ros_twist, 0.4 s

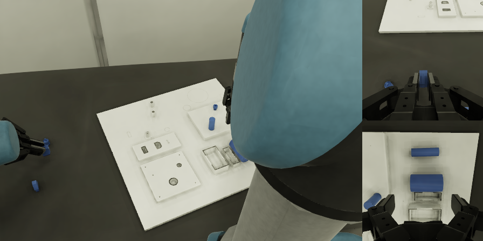R 385 -215 87, 0 3 -100, -96 -27 0, 78. L 434 264 70, 18 -68 -71, -97 -25 0, 11. Camera -127 22 700, 68 -13 -72, -17 -98 1

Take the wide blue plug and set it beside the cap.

right_twist: {linear: {x: -0.002, y: -0.005, z: -0.031}, angular: {x: -0.01, y: -0.01, z: 0.01}}
right_gripper: {position: 0.078}
left_twist: {linear: {x: 0.001, y: 0.004, z: -0.030}, angular: {x: 0.00, y: 0.00, z: 0.00}}
left_gripper: {position: 0.000}
